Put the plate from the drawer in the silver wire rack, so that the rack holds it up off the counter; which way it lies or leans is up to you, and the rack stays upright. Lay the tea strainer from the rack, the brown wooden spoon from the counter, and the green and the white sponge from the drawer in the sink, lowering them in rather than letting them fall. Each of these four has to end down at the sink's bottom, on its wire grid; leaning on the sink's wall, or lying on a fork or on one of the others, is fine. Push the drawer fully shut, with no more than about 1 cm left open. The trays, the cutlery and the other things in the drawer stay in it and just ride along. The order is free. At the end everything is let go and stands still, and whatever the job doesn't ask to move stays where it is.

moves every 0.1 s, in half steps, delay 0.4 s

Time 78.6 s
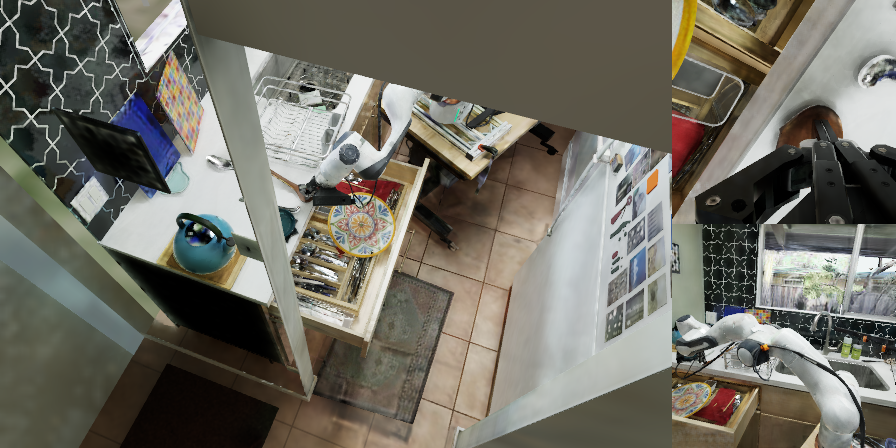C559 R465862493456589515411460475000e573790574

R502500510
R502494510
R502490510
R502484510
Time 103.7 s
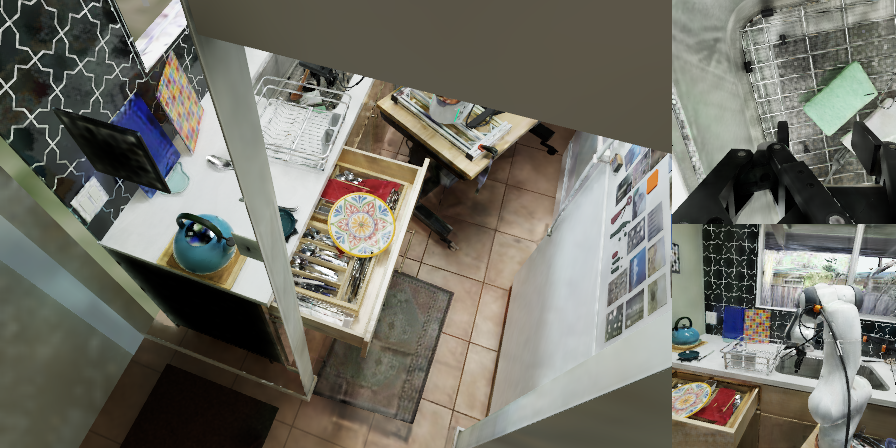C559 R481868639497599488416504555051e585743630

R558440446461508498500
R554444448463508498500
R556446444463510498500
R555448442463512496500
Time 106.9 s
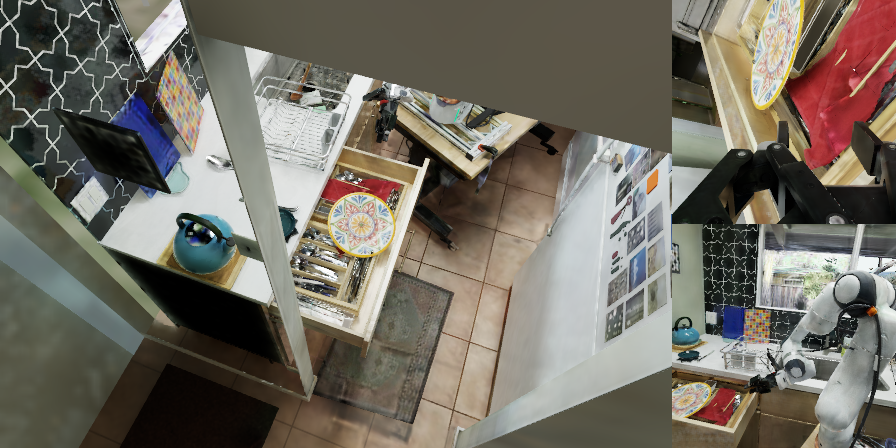C559 R539863557479545413465580550051e612736638

R443522402494510487500
R439524390493512485500
R444520404494508487500
R441524400496508487500
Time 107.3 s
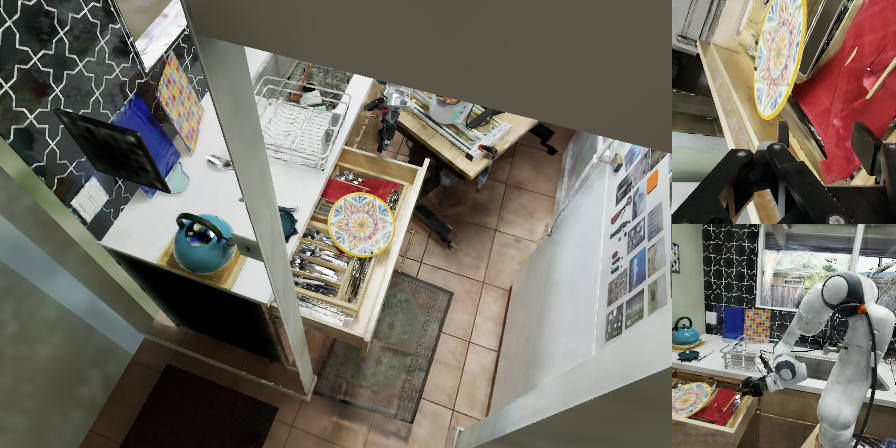C559 R538866547478545414472582550051e607737630

R438524405497508484500
R436522407498508486500
R439520413500508486500
R443518424500506490500
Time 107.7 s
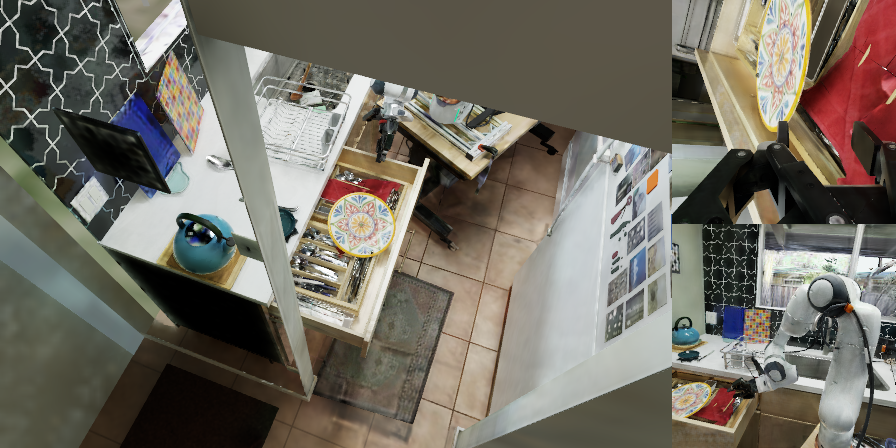C559 R536870537478545414480584550051e601739622

R447514434500506490500
R450512441499506492500
R453508447499506494500
R455508451499506494500
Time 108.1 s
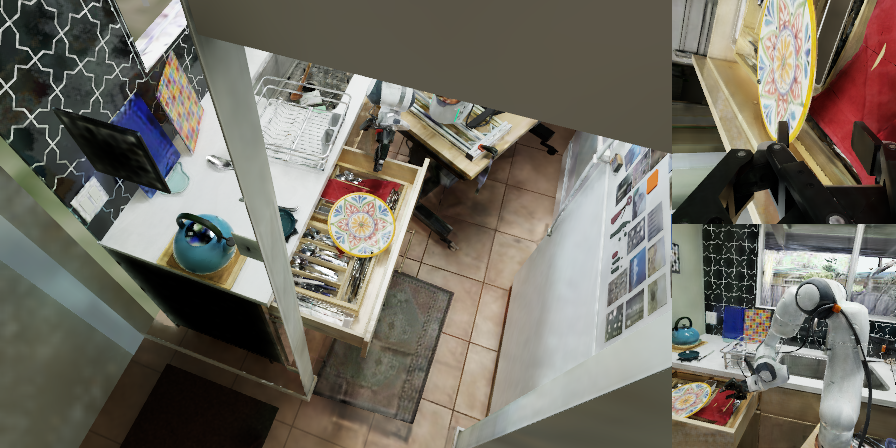C559 R533872528479547414486586550051e597742615

R456506453499506494500
R458504452499504496500
R458504452499504496500
R460504456
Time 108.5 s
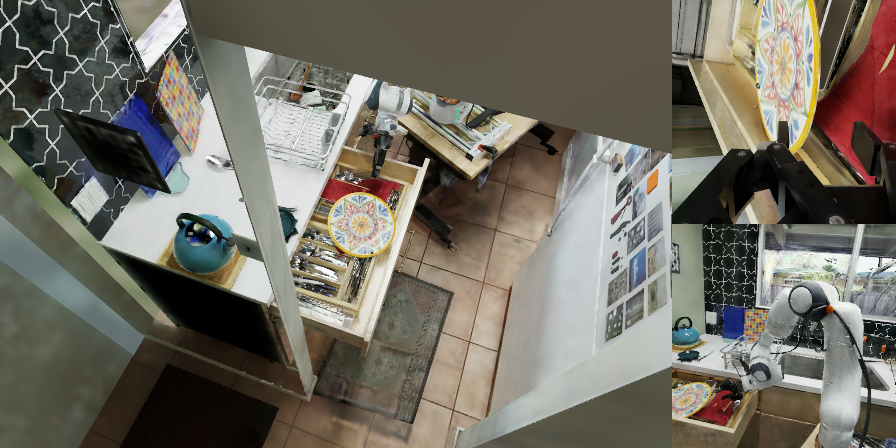C559 R531874524479548415490586550051e595743611

R461502462
R464502467
R465500471
R465498473
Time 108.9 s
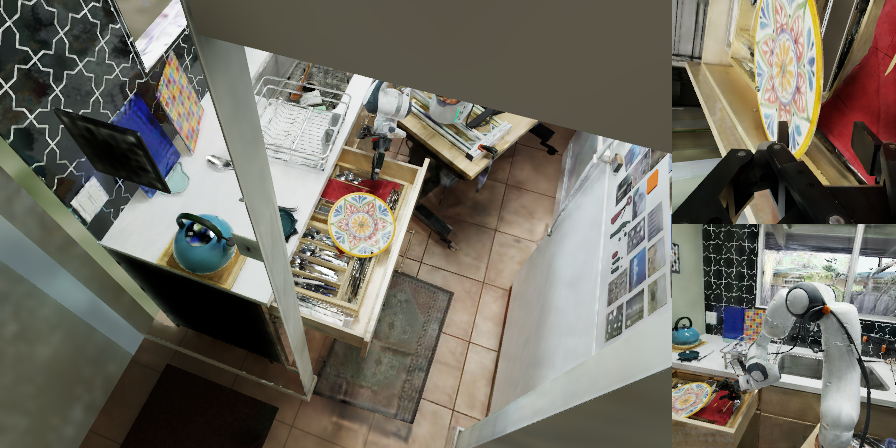C559 R530875521480548415492586551051e594744609

R465498473
R469496475
R476498480
R486498486
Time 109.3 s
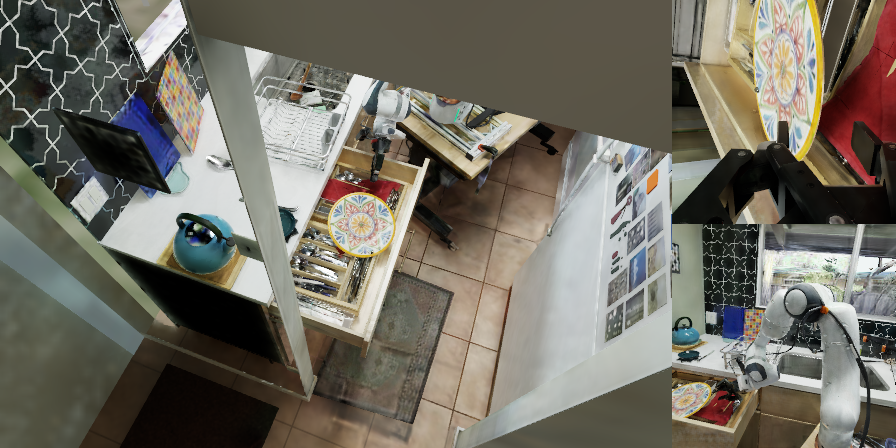C559 R529876520480549415492586551051e593745607

R493498493
hold
R502496502
R505496503
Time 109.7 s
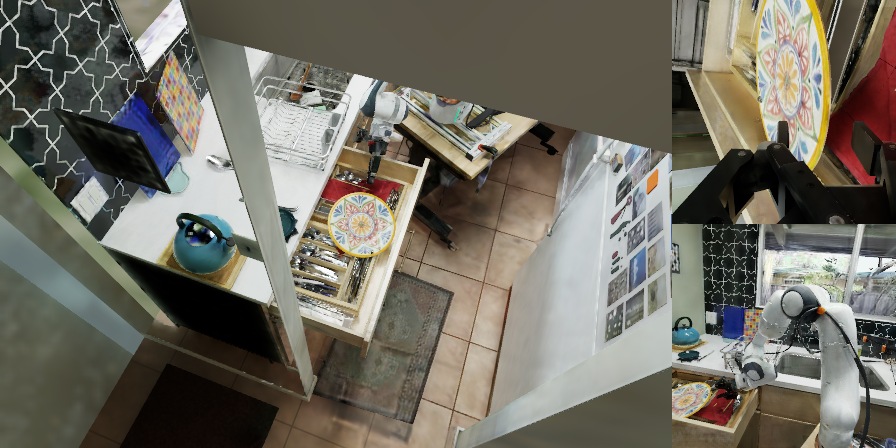C559 R525875517479548415493586551051e592746606

R505496503
R505496503
R505496503
R505496503
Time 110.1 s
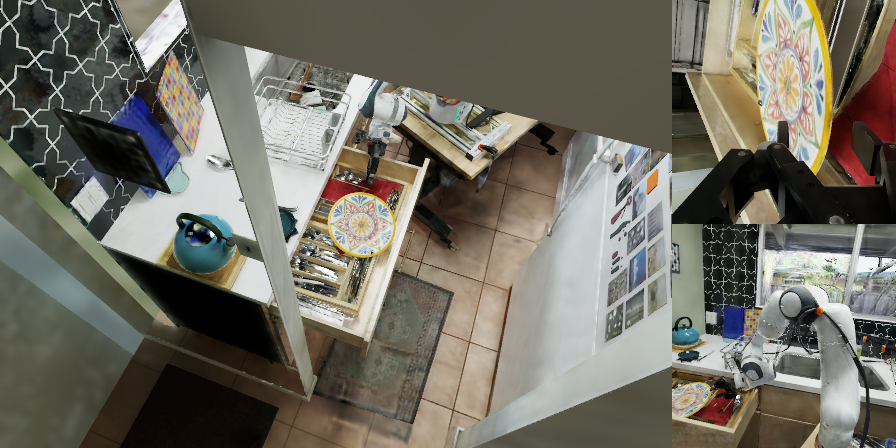C559 R525876516479548415493586551051e591747605

R503496504
R501518492
R496540478
R494552466
R489560455
R481558448
R477552445
R474544443
R474540443
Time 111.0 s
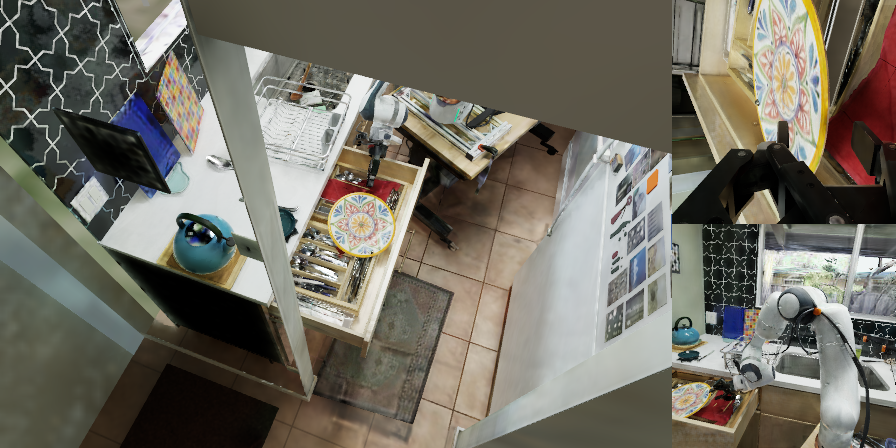C559 R526879514479549416495586551051e590749602

R479530457
R483524472
R485518484499498504460
R486512490499500504460
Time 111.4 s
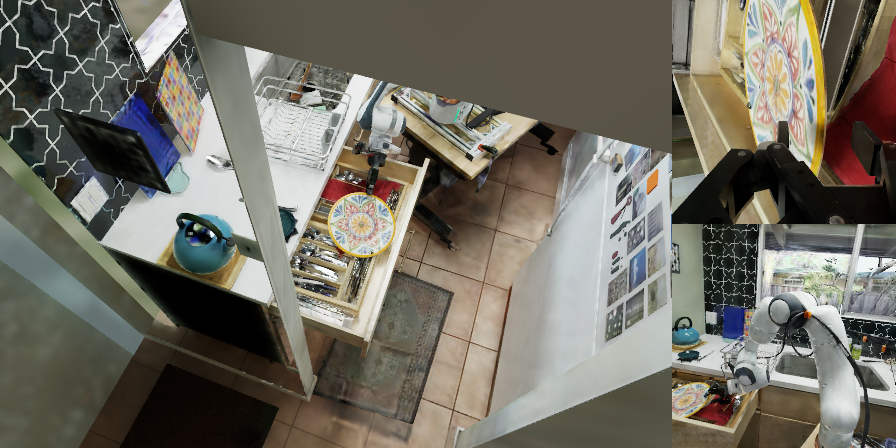C559 R524885508479549415495586551051e587753596

R489510492499500504460
R489508494499498504464
R491510495498498502475
R493508495498498502485
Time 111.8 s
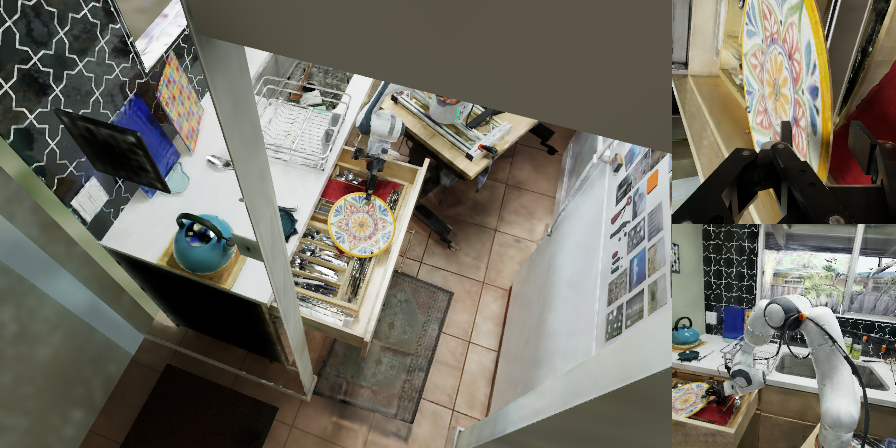C559 R523886505479549415495586551036e586756594

R494510501500500500493
R495512507502500500493
R497512509502500500493
R498512511
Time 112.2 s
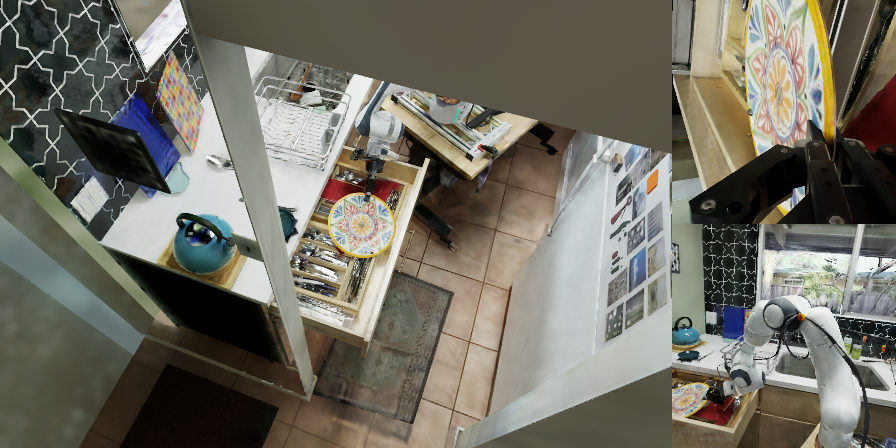C559 R523886503479547415494587550007e585756593

R498510511
R497510509
R499508508
R504492510
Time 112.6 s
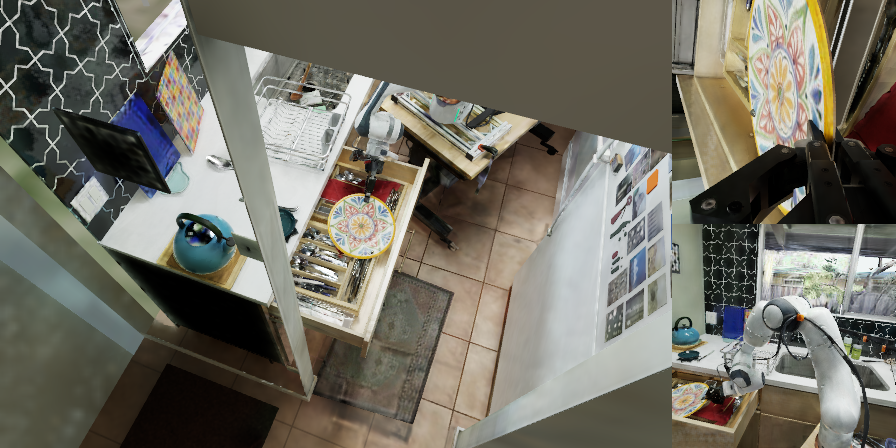C559 R522886503479547414494587549007e585757593

R508476513
R512458514
R515440516
R519404515
R523374518
R528350520
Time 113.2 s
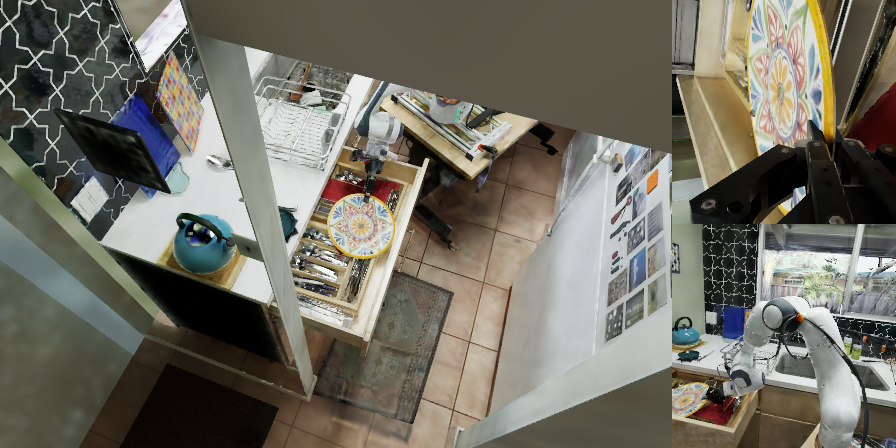C559 R522886503479547414494587549007e585756594

R532332521
R533362517
R535376513495500495500
R536394510493498495497
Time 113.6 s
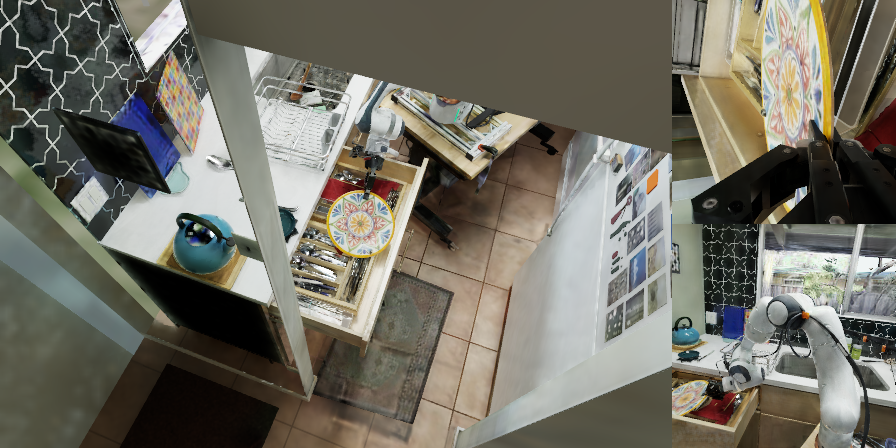C559 R521877503478549415492585551004e589752598

R534420507495498495497
R531436503493498495497
R531448501493498495497
R529456501493498495497
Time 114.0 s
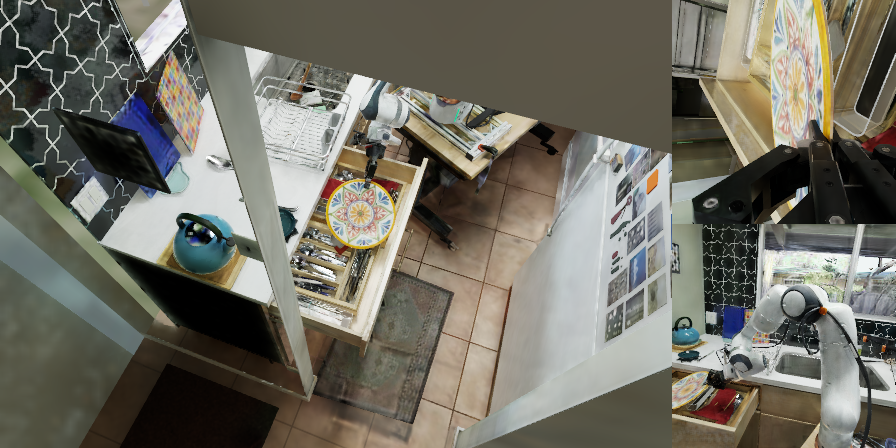C559 R522862505477550416492585553004e595745606

R528456499493498495497
R526454500493498495497
R522454498493498495497
R516460497493500497497
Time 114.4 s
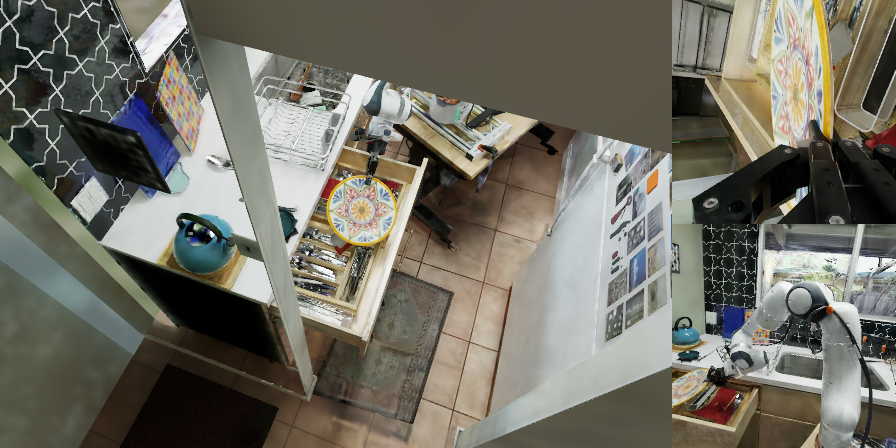C559 R523861506477550416492584553004e597744608

R510470498
R504484499
hold
R496506499
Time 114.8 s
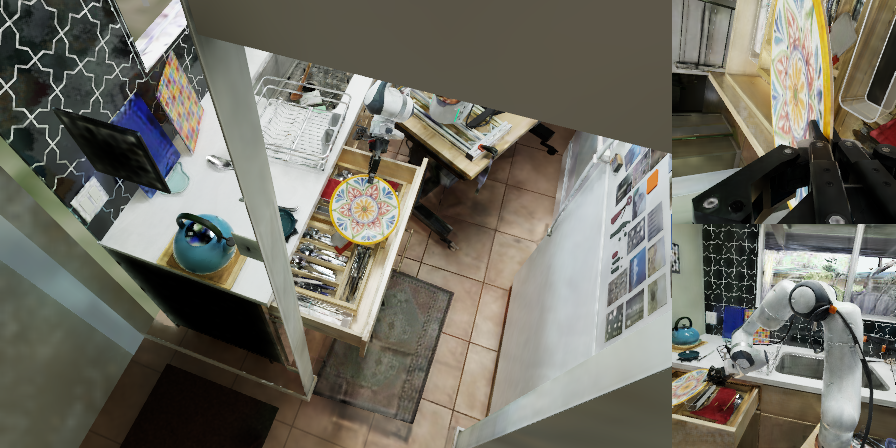C559 R525857506479549415494586551004e598743610

R495508497
R493508497
R493506495
R493506495
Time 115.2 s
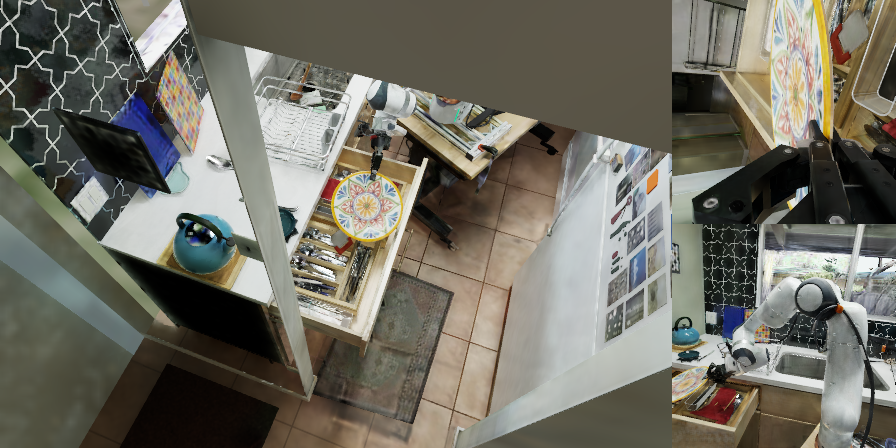C559 R526854506479548415494586550004e600742612

R493506495
R493506495
R493504495
R493502495
R493498495
R495498495
R495498497
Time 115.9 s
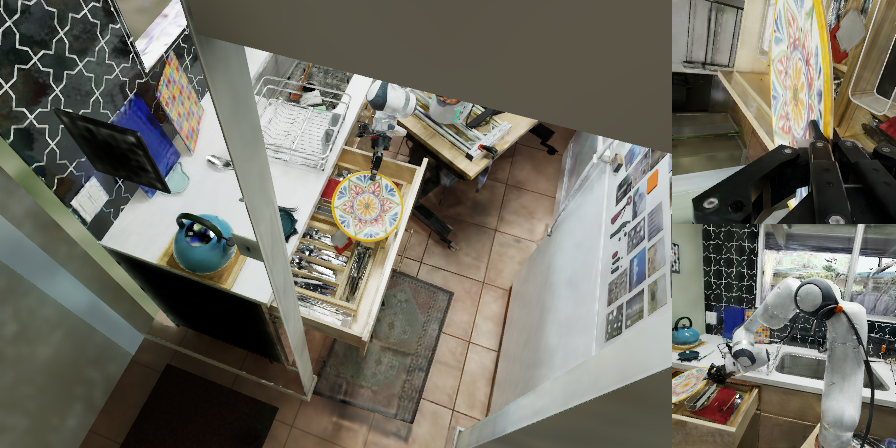C559 R527855506479548415494586551004e600742612

hold
hold
hold
hold
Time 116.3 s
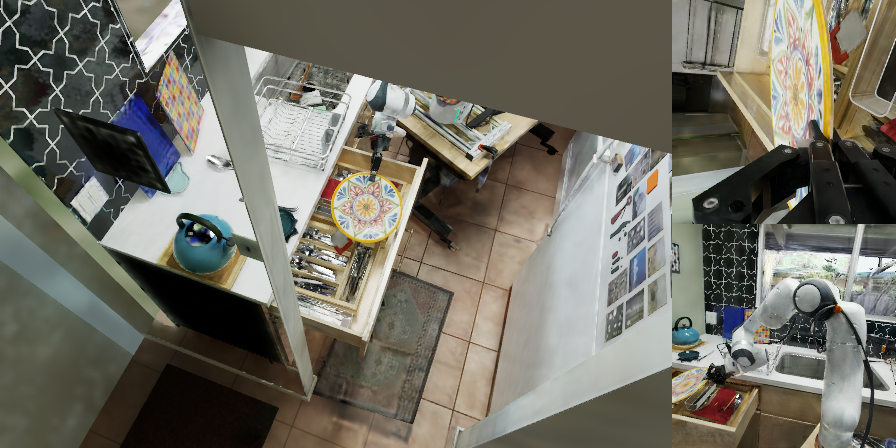C559 R526855505479548415494586550004e599742611

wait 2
R501472516494498501497
R499446529488498500497
R499406553478496500497
R502372577471494499497
R500354601469498497497
R510386587477498496497
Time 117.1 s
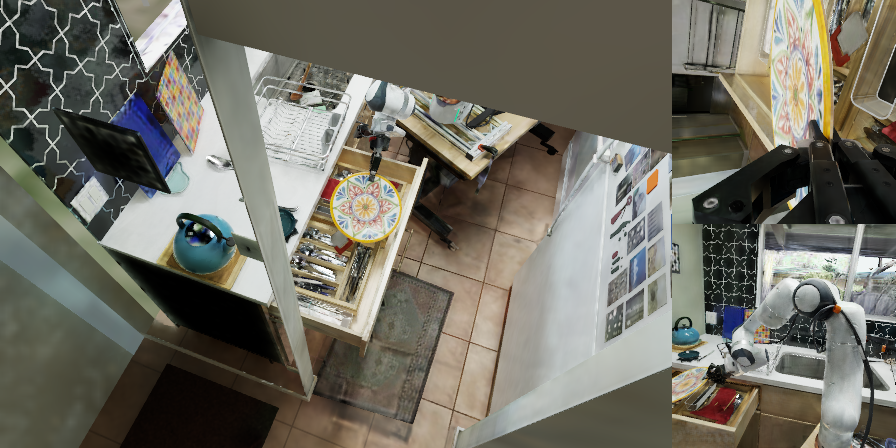C559 R525854505478547414494587549004e600741613

R512390595479500495497
R507402602483504495497
R493404617485510494497
R481418619489514496497
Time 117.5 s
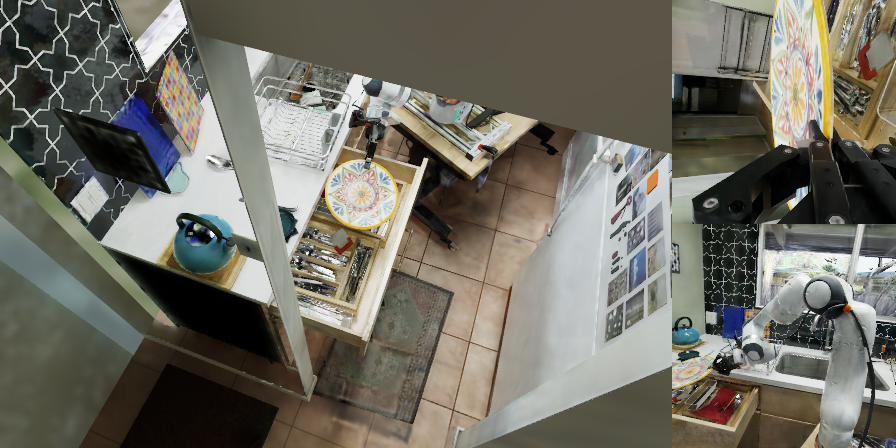C559 R519838514478535409493593537004e604739622

R480432615493516497497
R481448605497516496497
R493468578501510496497
R488478577506512497497
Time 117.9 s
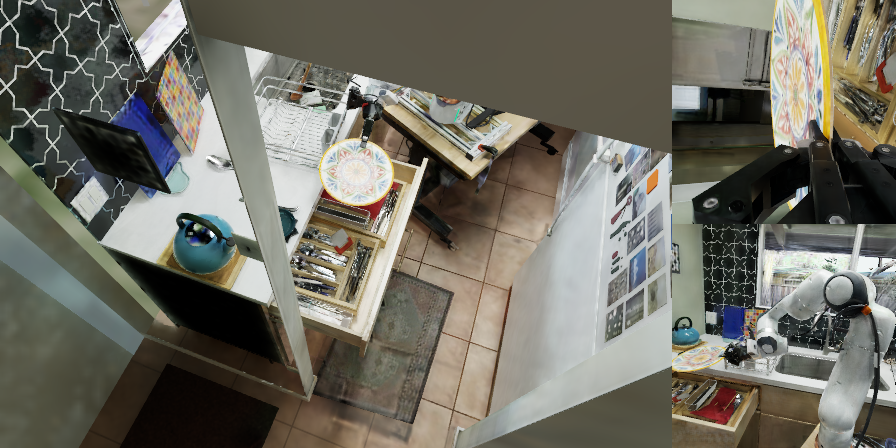C559 R515825527473528408496595530004e611737634

R481482580508516497497
R470484588510520496497
R478484575508516497497
R475484579508516497497
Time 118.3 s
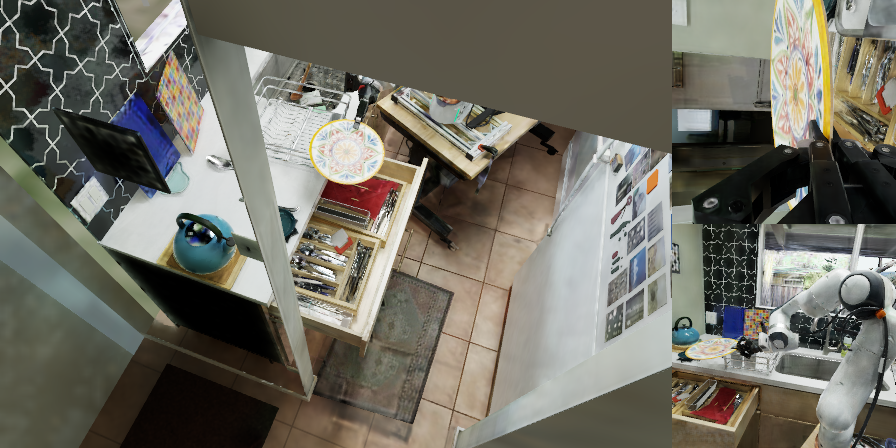C559 R510818539466526410498596528004e617736642

R473482581510518498497
R464482591510522498497
R474482575508518499497
R470480576508518499497
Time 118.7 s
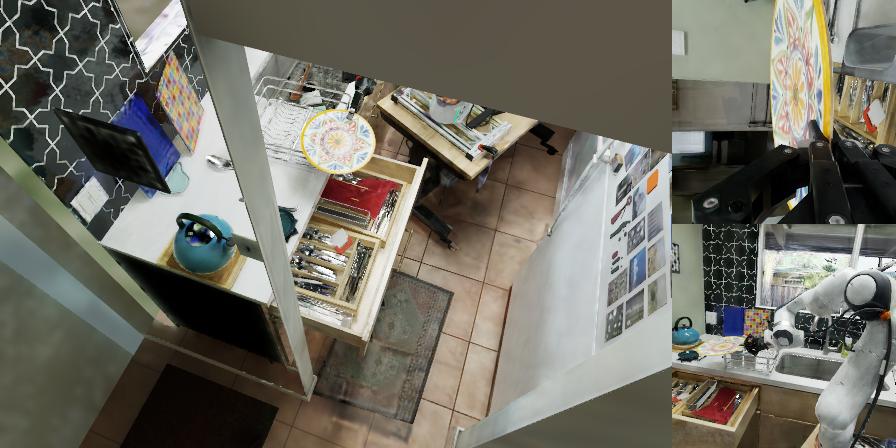C559 R503816549458529414502595531004e620737644

R467478580510520498497
R458478588510522498497
R465476573508518499497
R462474575508518499497
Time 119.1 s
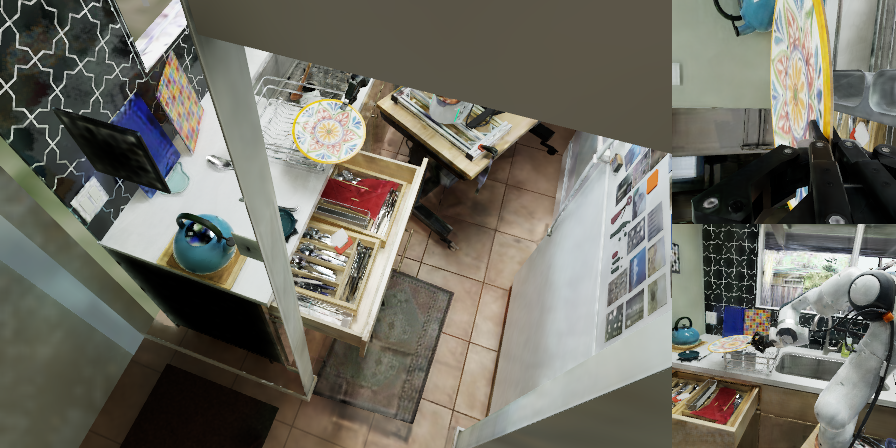C559 R498815559450532419505594534004e622737646

R460476578508520499497
R453474587510524498497
R463476571508520501497
R462478575510518500497
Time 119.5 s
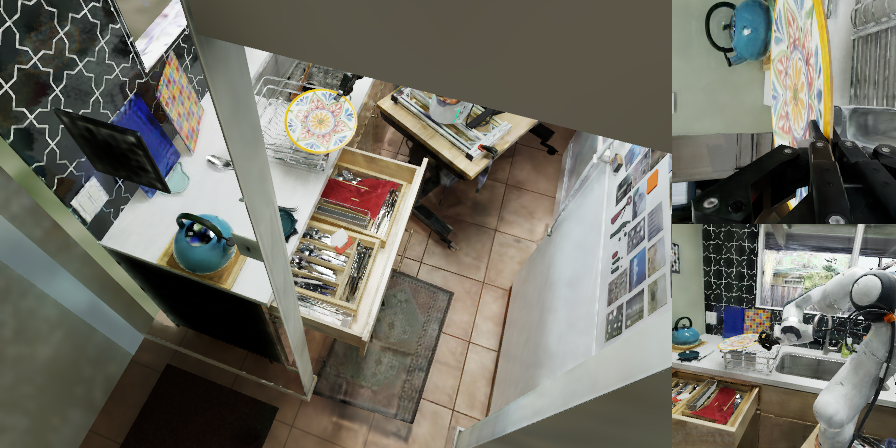C559 R492814569443535425509593536004e623737647

R458482580512520498497
R452484591514522498497
R460486576510518498497
R464500577515516495497
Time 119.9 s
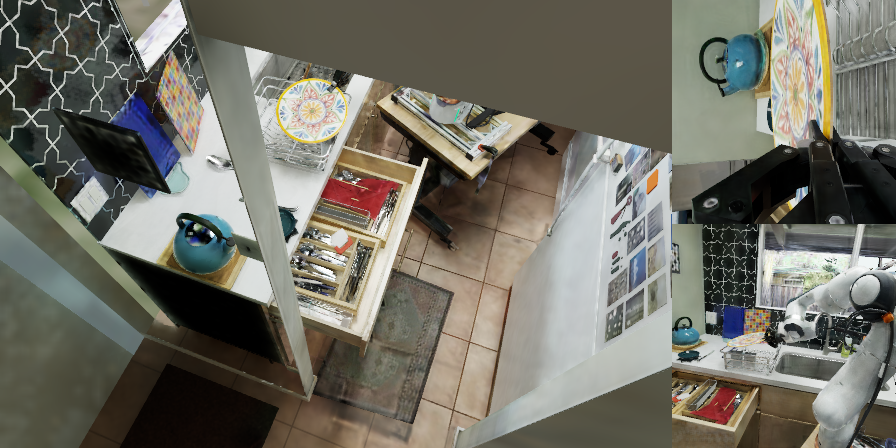C559 R486812579437537432513591538004e624737647

R467516580519514493497
R464528591525516492497
R471522572521512492497
R478532562521508492497
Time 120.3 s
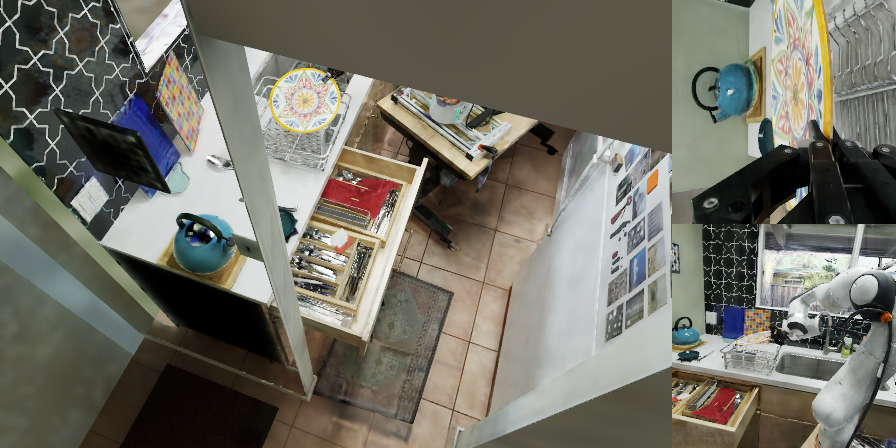C559 R480810590431540439516590541004e624737647

R484536553521506492497
R488540551521504492497
R493534544517504493497
R496532535513504496497
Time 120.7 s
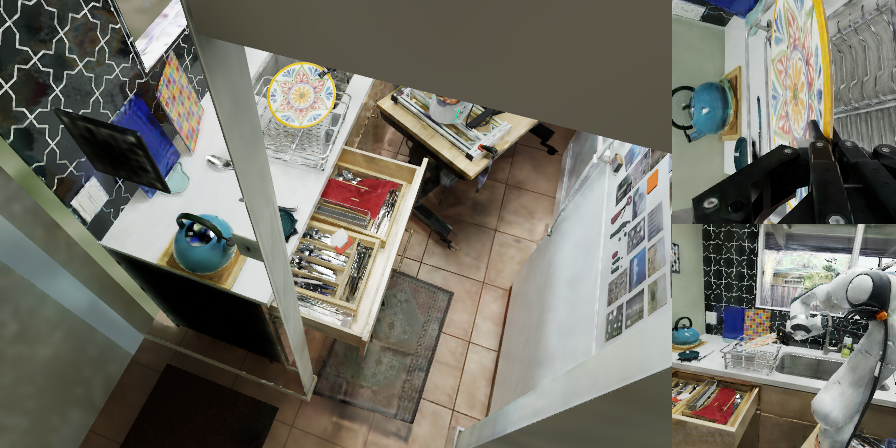C559 R477816601431549447522584549004e622737646

R498528527510504496497
R500526522508504499497
R499522518508502501497
R499518518506502501497
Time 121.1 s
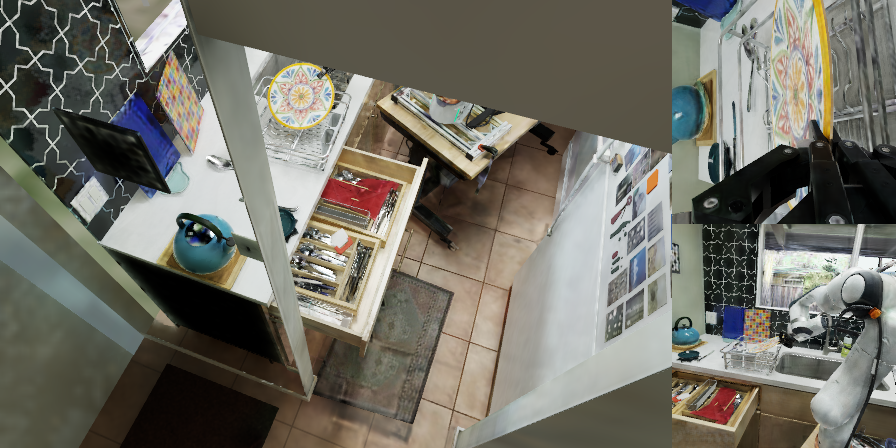C559 R476821605432554451525580554004e620737645

R499514516506502501497
R500512514
R500510512
R500512510
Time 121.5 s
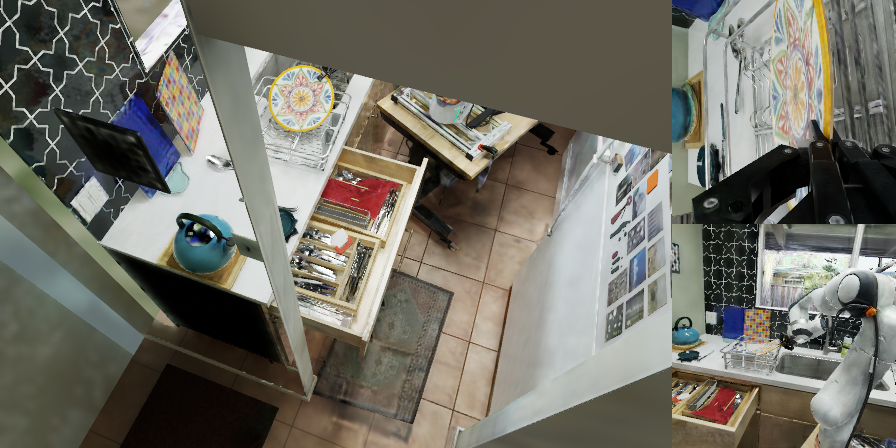C559 R476825606433556452526579555004e618736643

R500508510505502503537
R498502511505500503537
R498498511505500503533
R498498511504500501523
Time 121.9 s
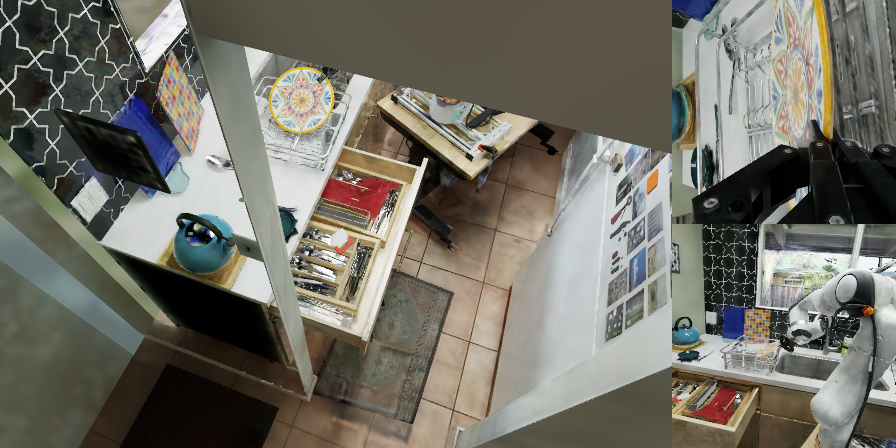C559 R476827606433557453527579556004e616736643

R498498511504500501513
R500498510
R499498508
R499500508
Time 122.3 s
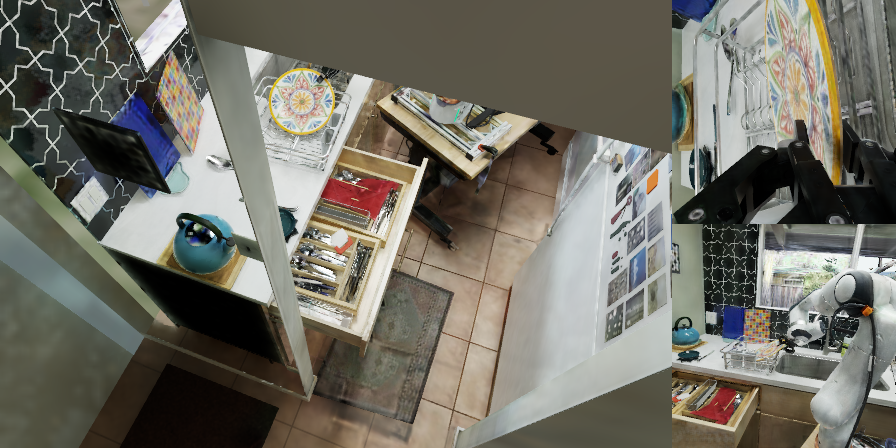C559 R476828607432556453527579556039e616736643

R499500508
R501500506
hold
hold
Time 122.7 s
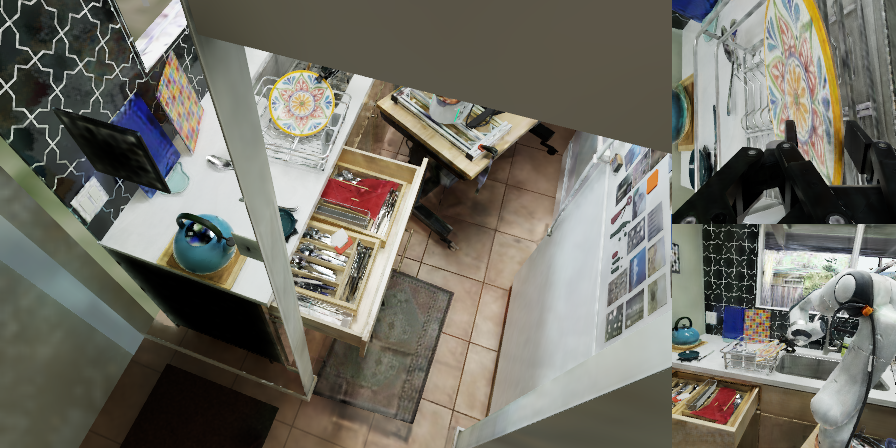C559 R476828607432556453526578556041e616736643

hold
hold
R504500497
R504500497
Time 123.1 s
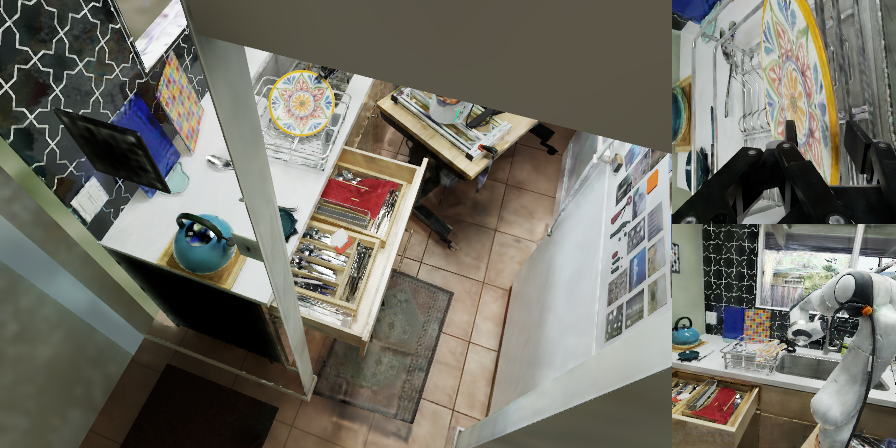C559 R476828608432557454526578557041e616736643

R502500498
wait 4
R524482512500498500500
R548464522500496502500
R567456511505480505500
R580454495508466509500
R578464471510454511500
R570478456512450510500
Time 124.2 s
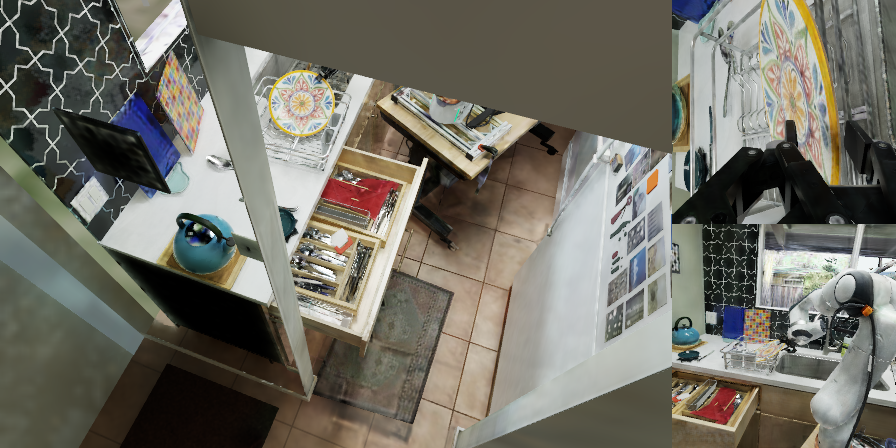C559 R476827609433558454526577559041e619737644

R562490447514448510500
R557498442516446510500
R557502440518444509500
R557504442518444509500
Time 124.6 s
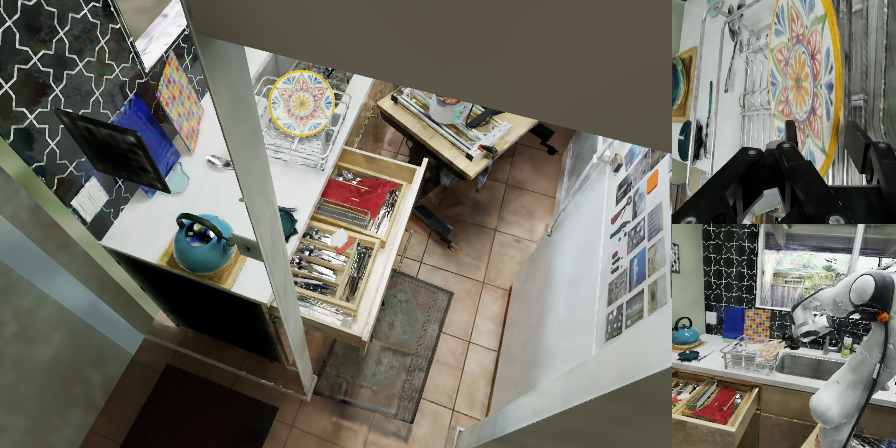C559 R485820608438558447511573567041e628738648

R561504441519446507500
R563504441519446507500
R567502438521446507500
R569502436521446507500
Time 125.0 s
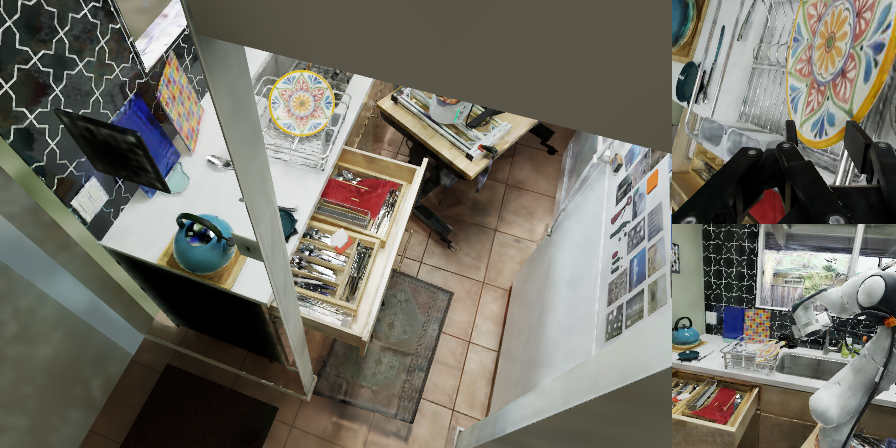C559 R492820600450562439491566574041e632739650

R570502436521446505500
R572500435521446505500
R573500437521446505500
R570500436523446504500
